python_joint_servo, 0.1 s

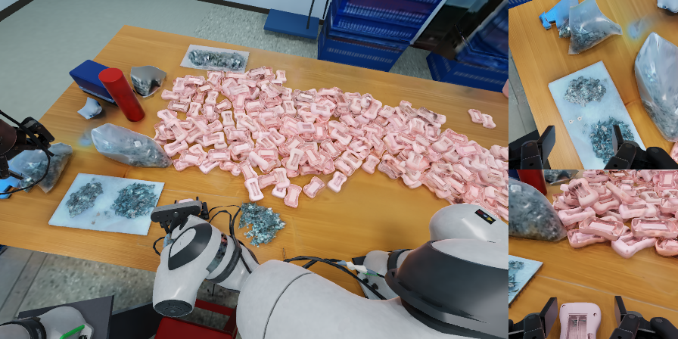R joints 108 49 -37 -106 -54 147 127, 317 135 41, 82 4 -57, 5 -100 0, 66. L joints -79 -62 48 -151 55 92 -109, 358 419 279, 17 20 -97, 77 -64 0, 67. Camera 64 4 710, 46 -15 -88, -16 -98 9
right.servo_j([1.882, 0.856, -0.644, -1.852, -0.940, 2.559, 2.223])
right.gripper.move(0.066)
left.servo_j([-1.377, -1.089, 0.838, -2.630, 0.961, 1.604, -1.896])
left.gripper.move(0.067)

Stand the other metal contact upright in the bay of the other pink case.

right.servo_j([1.862, 0.903, -0.634, -1.805, -0.927, 2.566, 2.226])
left.gripper.move(0.066)
